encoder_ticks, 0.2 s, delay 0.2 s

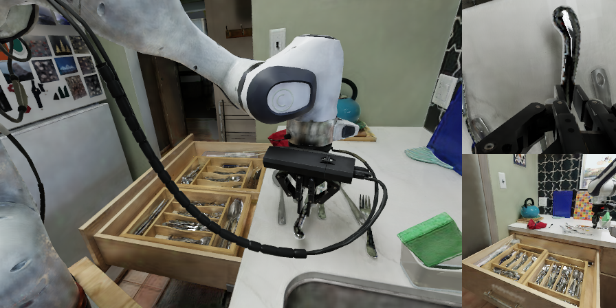R joints -10 1 -28 -125 2 126 -45, 421 -330 56, 0 0 -100, -9 100 0, 16. Camera 6 -451 398, 72 55 -43, 57 -82 -8
1930,2055,1731,626,2065,3482,1536,16

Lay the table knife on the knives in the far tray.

1966,2015,1764,611,2035,3460,1616,0
